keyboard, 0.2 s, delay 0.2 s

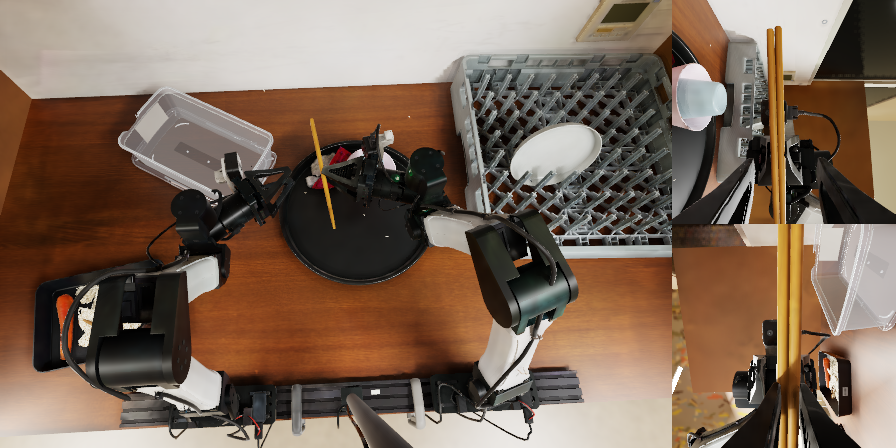R -13 697 375, -98 2 21, 1 100 -3, 13. L -94 690 360, 80 1 60, 0 -100 2, 40. Camera 897, 0 93 36, 100 0 0

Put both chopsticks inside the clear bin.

R> x13 L> x1
